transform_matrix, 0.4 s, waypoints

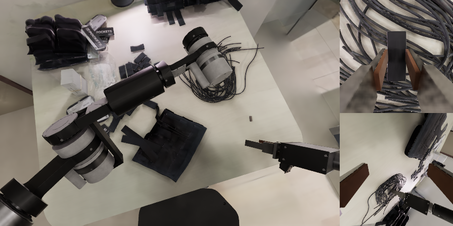R 376 -170 110, 27 69 -67, -11 72 69, 73. L 642 -61 19, 22 -26 -94, -79 -61 -1, 22. Camera 313 42 640, 27 7 -96, 4 -100 -6
right matrix: -0.956 -0.107 0.274 0.376 0.116 0.717 0.687 -0.170 -0.270 0.689 -0.673 0.110; gripper: 0.073
left matrix: 0.574 -0.789 0.217 0.642 -0.744 -0.614 -0.264 -0.061 0.341 -0.010 -0.940 0.019; gripper: 0.022

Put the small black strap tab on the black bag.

right matrix: -0.956 -0.109 0.273 0.376 0.114 0.718 0.686 -0.170 -0.270 0.687 -0.674 0.110; gripper: 0.074
left matrix: 0.575 -0.788 0.218 0.642 -0.744 -0.615 -0.262 -0.061 0.341 -0.012 -0.940 0.019; gripper: 0.017
